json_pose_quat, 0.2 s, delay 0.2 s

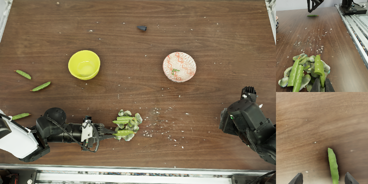R 213 -315 48, 54 -5 -84, -19 -98 -6, 56. L 146 73 44, 4 -95 -32, -100 -2 -7, 6. Camera 31 -19 726, 36 2 -93, 3 -100 -1
{"right": {"position": [0.213, -0.315, 0.048], "rotation": [0.001, -0.953, 0.100, -0.285], "gripper": 0.056}, "left": {"position": [0.146, 0.073, 0.044], "rotation": [0.387, 0.568, -0.582, 0.435], "gripper": 0.006}}

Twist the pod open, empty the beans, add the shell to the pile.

{"right": {"position": [0.210, -0.317, 0.045], "rotation": [-0.002, -0.955, 0.099, -0.280], "gripper": 0.051}, "left": {"position": [0.146, 0.073, 0.045], "rotation": [0.387, 0.567, -0.582, 0.436], "gripper": 0.036}}
